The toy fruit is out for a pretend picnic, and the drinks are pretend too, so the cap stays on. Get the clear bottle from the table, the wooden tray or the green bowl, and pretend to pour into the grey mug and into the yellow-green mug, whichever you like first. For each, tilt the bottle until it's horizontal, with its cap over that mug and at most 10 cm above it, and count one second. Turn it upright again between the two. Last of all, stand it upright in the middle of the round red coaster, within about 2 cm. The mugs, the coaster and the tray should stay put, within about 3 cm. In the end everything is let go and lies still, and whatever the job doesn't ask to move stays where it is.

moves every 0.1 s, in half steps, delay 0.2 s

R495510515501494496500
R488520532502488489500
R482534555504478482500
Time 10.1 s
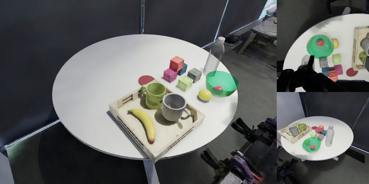C545 R617548367487599508417494445088e657477246

R477546572503470473500
R481540566502474476500
R481542573503472473500
R481544577504468471500
R486534567505472473500
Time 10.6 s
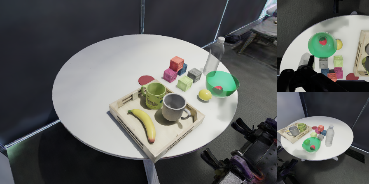C545 R613555374495599509423502436088e654472255

R481540571504470471500
R480546575506466468500
R484536563504472475500
R482544564504468471500
R482548568506464468500
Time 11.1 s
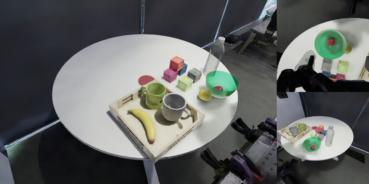C545 R609563385509599512437515424088e646467269

R479554571506460464500
R475562573506458464500
R474564571506456462500
R474564571506456462500
R477562566506456462500
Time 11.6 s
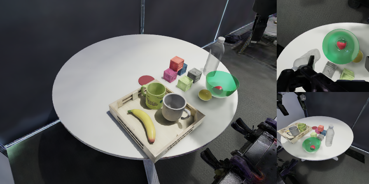C545 R605575396526594520462529412088e635464283

R476560564506456462500
R478560559506458464500
R478560557506458464500
R478558552507460466500
R478558550509460465500
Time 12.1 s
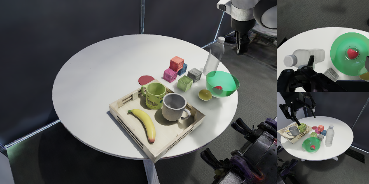C545 R601587405540586532496536407088e624466297

R479556548509460465500
R478554544509460465500
R479552542508460468500
R480550539508460468500
R482548538508460468500
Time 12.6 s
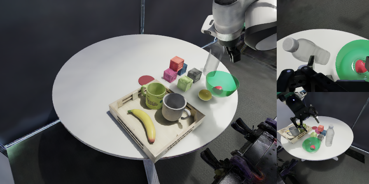C545 R599596411548575545526537411088e616469306

R484548538509460467500
R485544535509460467500
R489542534509460465500
R492536532511460464500
R493530534511460464500
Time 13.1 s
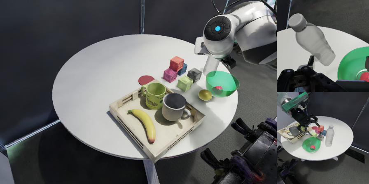C545 R596606416548564561556531423088e608474314

R495526534511460464500
R498524535511462464500
R499514528510472475500
R501512525509474478500
R501508525509474478500
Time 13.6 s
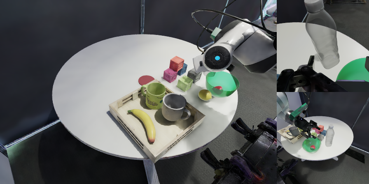C545 R596613420543550575580517443088e602480320

R500504523510476480500
R502504523510474480500
R501504521509474478500
R502502518508478482500
R503502514507480483500
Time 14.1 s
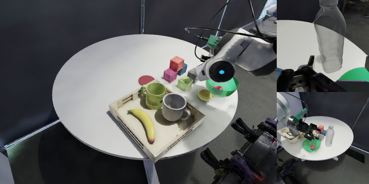C545 R595615424537543582589508456088e599483323

R503500514507482485500
R501496510507486489500
R502494506504492494500
R501492504503494497500
R501492502
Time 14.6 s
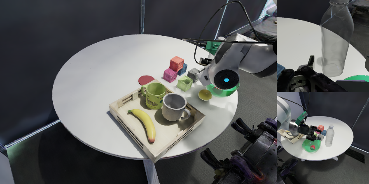C545 R596617426531539587594500466088e597485324

R503492501
R503492501
R502492499
R503494497
R503496497
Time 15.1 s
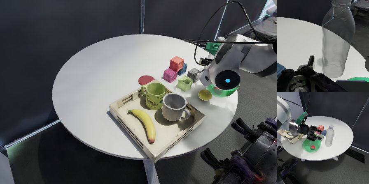C545 R596616427530538588595499468088e597485325

R502496495
R501496497
R499496498
R500496500
R500496500
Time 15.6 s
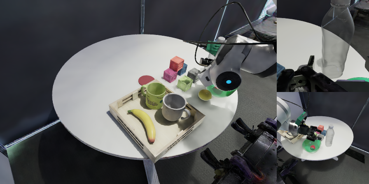C545 R596616426530537588595499468088e597485324

R512500528500496500500
R520504550500490500500
R524508561500490500500
R524522566498494501500
R518534562
R511542555494498502500
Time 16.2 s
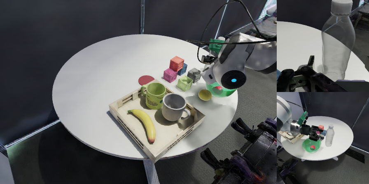C545 R599614432526534590596500473088e598485326

R506546551492500503500
R505544545492500503500
R503540539494500502500
R503536531494500502500
R504534528494500502500
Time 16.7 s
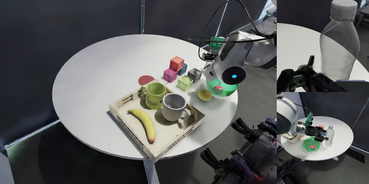C545 R601616439525534591596500473088e598488330

R504534528492500503500
R504534530492500503500
R506534528492502503500
R504532524494502502500
R502532518494500502500
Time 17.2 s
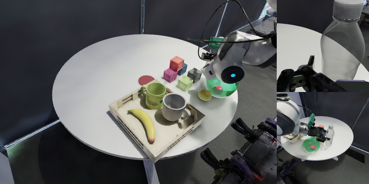C545 R601617442525534591596500474088e598490332

R501530515494500500500
R503528514494500500500
R503526514494500502500
R502526512494500502460
R502524512494500502460
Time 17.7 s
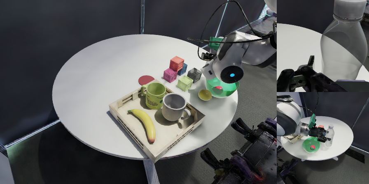C545 R602618443525534591596500474088e597491333

R501518508496502501460
R498510505496500501460
R496504499498500501460
R496504495498500501460
R495504493498500501460
